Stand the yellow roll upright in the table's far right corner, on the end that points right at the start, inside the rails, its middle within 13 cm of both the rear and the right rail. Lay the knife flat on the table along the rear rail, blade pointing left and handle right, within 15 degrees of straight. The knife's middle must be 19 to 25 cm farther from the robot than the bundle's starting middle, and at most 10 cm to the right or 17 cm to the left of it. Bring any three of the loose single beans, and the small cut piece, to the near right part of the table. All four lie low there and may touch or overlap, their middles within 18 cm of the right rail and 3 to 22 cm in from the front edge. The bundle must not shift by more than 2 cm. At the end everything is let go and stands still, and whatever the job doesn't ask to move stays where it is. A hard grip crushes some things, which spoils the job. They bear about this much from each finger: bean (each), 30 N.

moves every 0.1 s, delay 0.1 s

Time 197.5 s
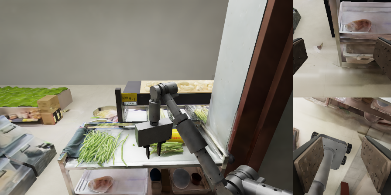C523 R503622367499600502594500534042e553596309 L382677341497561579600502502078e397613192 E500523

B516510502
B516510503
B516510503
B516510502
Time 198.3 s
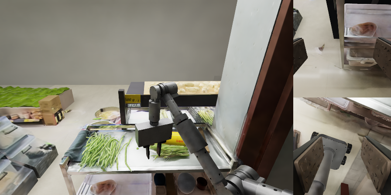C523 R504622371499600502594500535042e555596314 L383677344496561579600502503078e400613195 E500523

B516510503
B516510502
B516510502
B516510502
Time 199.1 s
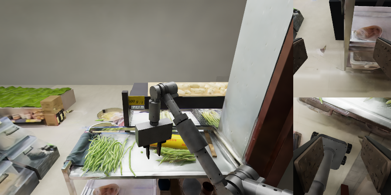C523 R506623375499600502594500534042e556598317 L385678349497561579600502502078e400614200 E500523

B516510503
B516510502
B516510502
B516511502
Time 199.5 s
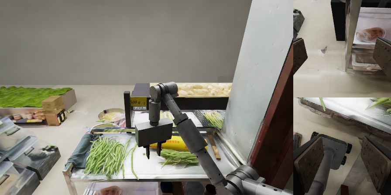C523 R506622373499600502594500535042e556597316 L385677345496561579600502503078e402613196 E500523

B516511502
B516511502
B516511503
B516510503
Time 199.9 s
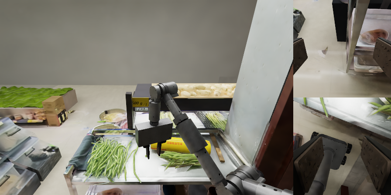C522 R507621372499600502594500534042e557595315 L386676346497561579600502503078e402612196 E500523

B516510502
B516510502
B516510502
B515511503
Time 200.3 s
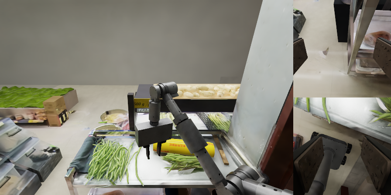C523 R505623371499600502594500534042e555598314 L383678345497561579600502503078e399614196 E500523

B515511503
B516511503
B516510502
B516510502
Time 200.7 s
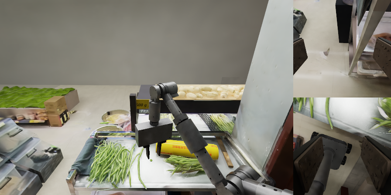C521 R507614377499600502594500535042e558589320 L386670349496561579600502504078e404606200 E500523

B516510502
B516511502
B516511502
B516511502
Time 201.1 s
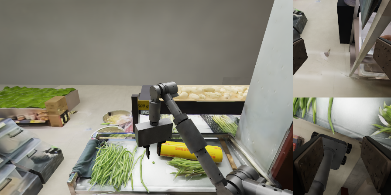C523 R503623375499600502594500535042e554597319 L382678347496561579600502504078e401614198 E500523

B516510503
B516510503
B516510502
B516510502
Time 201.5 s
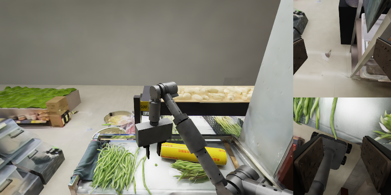C522 R506621372499600502594500535042e557596314 L385676345496561579600502503078e402612195 E500523

B516511502
B516511502
B516511503
B516511503
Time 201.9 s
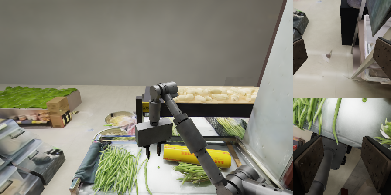C523 R507621371499600502594500535042e558596314 L386676344496561579600502503078e403612195 E500523

B516510502
B516510502
B516510502
B516510502
